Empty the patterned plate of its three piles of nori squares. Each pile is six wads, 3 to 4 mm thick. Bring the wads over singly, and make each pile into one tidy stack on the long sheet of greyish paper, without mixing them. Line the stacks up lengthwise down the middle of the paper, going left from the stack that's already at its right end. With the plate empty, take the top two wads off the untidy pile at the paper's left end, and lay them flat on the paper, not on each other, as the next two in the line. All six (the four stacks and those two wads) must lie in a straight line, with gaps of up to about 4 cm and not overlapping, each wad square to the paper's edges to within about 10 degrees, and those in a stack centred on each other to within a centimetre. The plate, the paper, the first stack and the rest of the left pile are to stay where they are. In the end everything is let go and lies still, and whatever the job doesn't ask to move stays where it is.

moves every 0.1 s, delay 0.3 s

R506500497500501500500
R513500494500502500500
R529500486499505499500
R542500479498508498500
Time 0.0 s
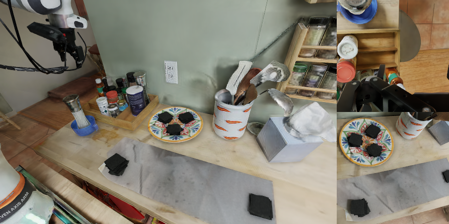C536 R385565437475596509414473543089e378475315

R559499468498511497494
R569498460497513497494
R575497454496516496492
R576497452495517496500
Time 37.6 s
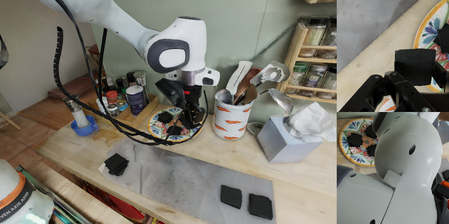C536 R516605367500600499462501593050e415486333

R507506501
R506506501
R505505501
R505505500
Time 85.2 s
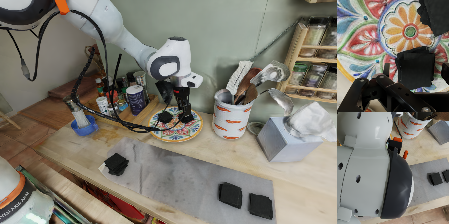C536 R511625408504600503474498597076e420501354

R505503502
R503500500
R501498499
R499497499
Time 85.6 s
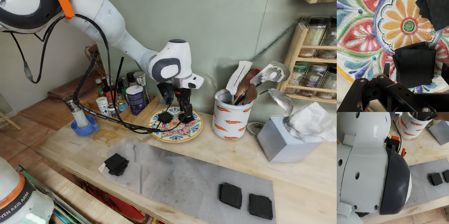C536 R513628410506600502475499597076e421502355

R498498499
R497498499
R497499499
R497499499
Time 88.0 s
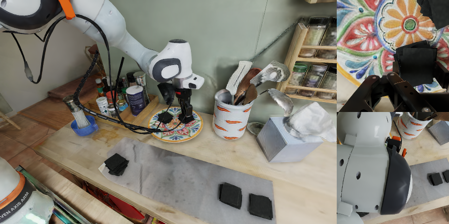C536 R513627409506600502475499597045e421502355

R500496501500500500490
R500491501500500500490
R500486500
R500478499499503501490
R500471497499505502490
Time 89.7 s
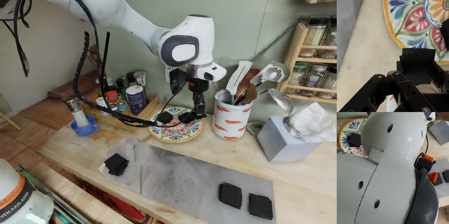C536 R523607382501600500501500600044e420494343

R499499502
R499499502
R499498502
R499498502
R500498502
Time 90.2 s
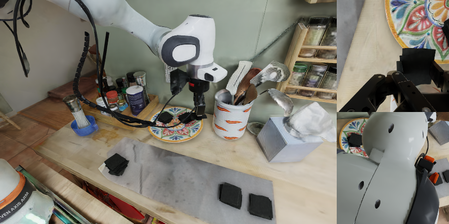C536 R523607382500600500503500600044e420493343

R500499502
hold
hold
hold
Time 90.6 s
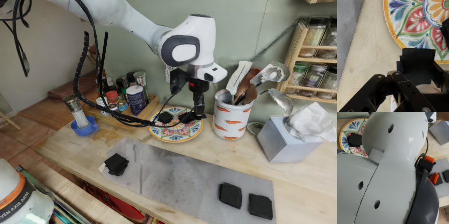C536 R523606382500600501504499600044e420493343

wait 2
R501499492499501500490
R501497484499502500490
R500493466500505500490
R498490450500507500490
R495488430500510500490
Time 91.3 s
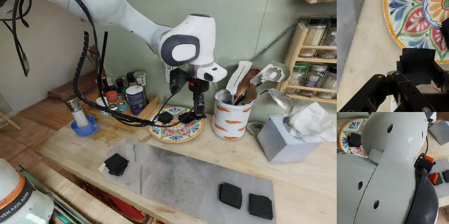C536 R524606380500600500505500600044e419493342

R492488416501511500490
R491493408501512500490
R490499406500511499490
R491514409500510498490
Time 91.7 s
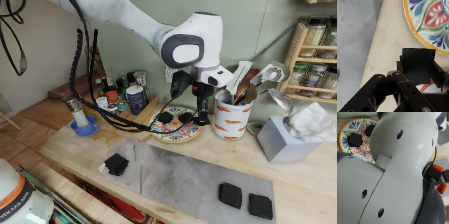C536 R524603360499600500518500598044e418489336

R491527414500509498490
R493547431500507498490
R495563448500506498490
R499566470500503497490
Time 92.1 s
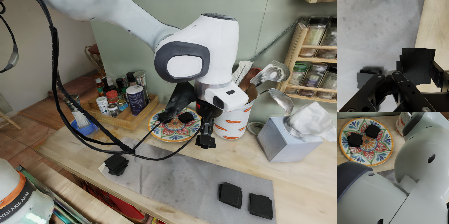C536 R522606332498600500532500595044e418487329

R502565484499501498490
R504553494
R506541498499498498490
R507528499499497497490
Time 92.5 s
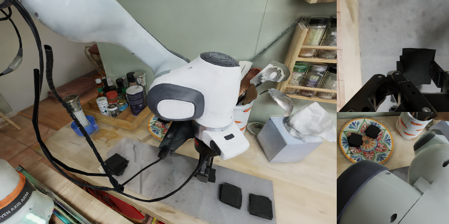C536 R519621322498600501539500592044e422489329

R508519498500497497490
R508511498500497497490
R508507498501497498490
R508505498501497498490
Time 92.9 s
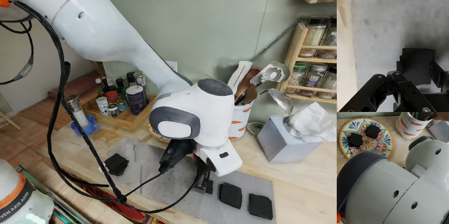C536 R518631322498600499539501592044e427493332

R508504499501497498490
R508504499501497498490
R508504499500497498490
R507504499500497498532
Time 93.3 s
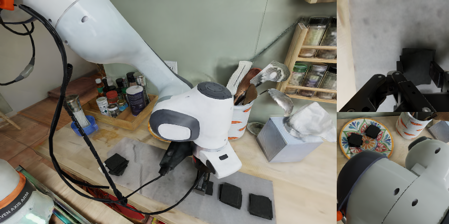C536 R519632321498600500539501592044e427494332

R505504499500498499532
R502503499500499499531
R501502500500500500522
R500500500500500500514
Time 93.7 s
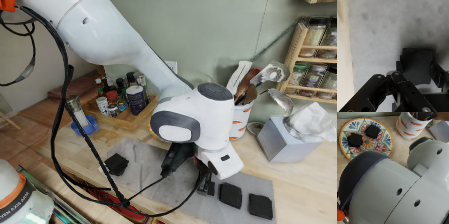C536 R520633321500600500537500593054e428494331

R500499501500500500505
hold
hold
hold
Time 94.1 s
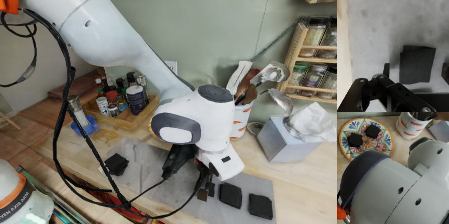C536 R521633321500600500537500593077e429495331

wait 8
R499493500
R499487501
R498475511500498500500
R496464520500496500500
R492462540499491500500
R489464557499488500500
R486472570498483500500
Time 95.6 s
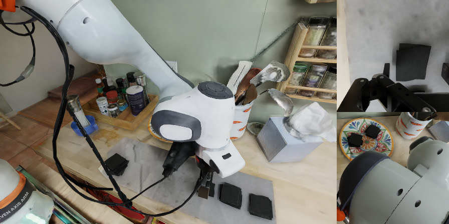C536 R522630324501600501535499594077e426493332

R485480576498480500500
R486488577498476499500
R488492576497474499500
R490495574497472499500
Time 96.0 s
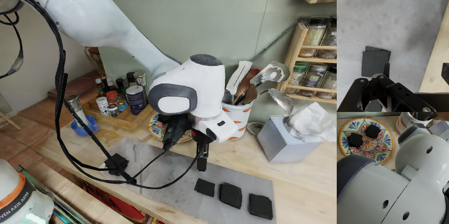C536 R520620345503600502518497598077e420490334

R492497574497471498500
R494501574497471498500
R496505575497472498500
R498509574496475498500
